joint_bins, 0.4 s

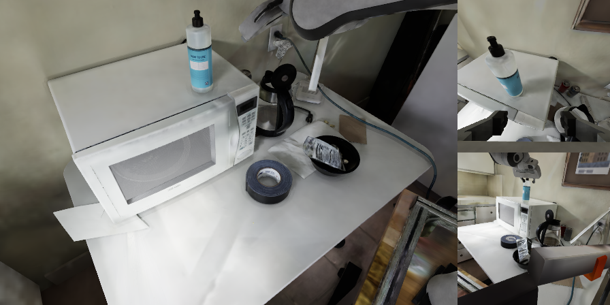R joints -18 7 26 -108 7 153 31, 692 95 481, 61 18 -77, 29 -96 0, 67. Camera 195 552 764, 54 -41 -73, -60 -80 0

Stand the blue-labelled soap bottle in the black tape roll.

147 133 128 138 95 131 172 254
